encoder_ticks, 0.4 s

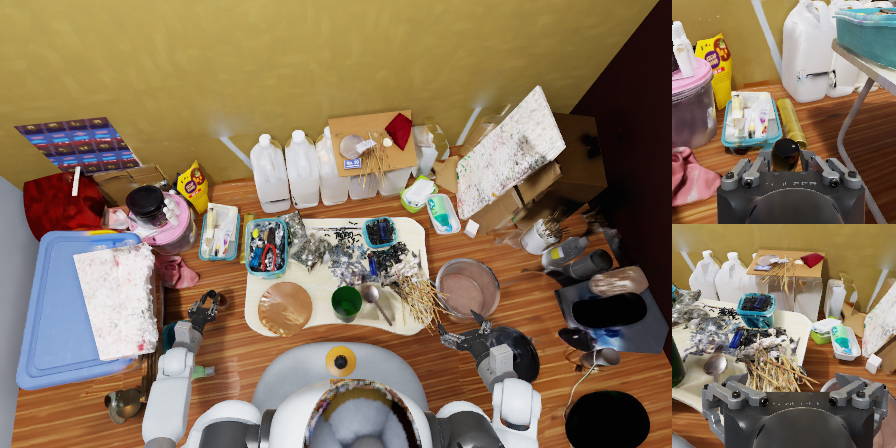R joints -120 75 70 137 18 -32 -36, 299 -321 459, 78 22 -59, 27 -96 1, 102. L joints 89 -52 -31 -76 -34 -6 16, 430 442 201, 86 -13 -50, -14 -99 0, 34. Camera 46 39 1593, 43 -2 -90, 0 -100 2
683,2905,2848,3603,2258,1682,1634,102,3057,1453,1694,1183,1665,1984,2232,34

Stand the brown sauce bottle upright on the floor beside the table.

683,2905,2848,3603,2258,1682,1634,102,3041,1444,1705,1211,1673,1970,2237,0
